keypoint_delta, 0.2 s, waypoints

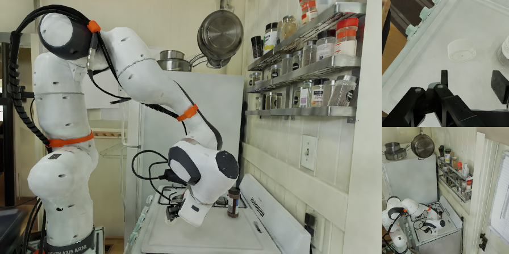R -22 363 632, -34 72 61, 87 -1 50, 54. Camera 473, 0 8 100, 100 -5 0

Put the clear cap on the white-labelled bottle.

R501499501490496497496497505
